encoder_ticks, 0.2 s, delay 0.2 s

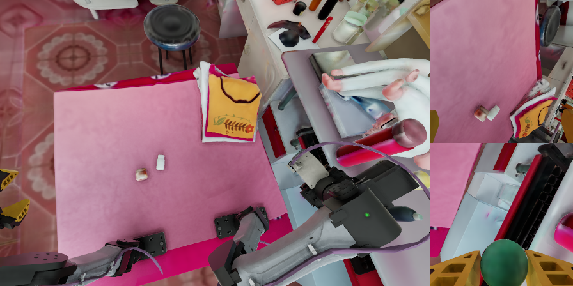R joints -70 57 82 -88 -9 -98, 87 -351 282, 31 -35 -88, 44 -77 46, 31. L joints 66 100 88 -84 49 3, 235 408 204, 66 -37 -65, 61 -25 75, 93. Camera 87 -19 776, 29 -17 -94, -22 -97 11
1254,2699,2980,1045,1940,930,31,2795,3181,3048,1087,2603,2084,93

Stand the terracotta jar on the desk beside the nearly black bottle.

1028,2717,3035,1062,1808,865,0,2795,3181,3048,1087,2603,2084,93
